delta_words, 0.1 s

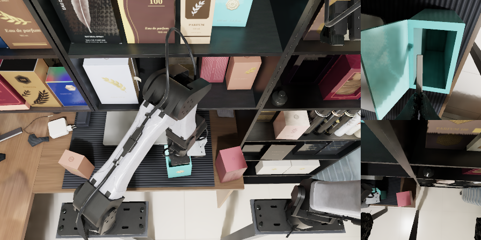R 315 364 369, -1 88 47, 100 0 2, 94. L -16 942 349, -12 98 15, 16 17 -97, 5. Camera 1132, 0 89 47, 100 0 0

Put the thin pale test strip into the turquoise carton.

R right 0 tipaway 0 L right 1 down 14 away 1 cw 1 close 5
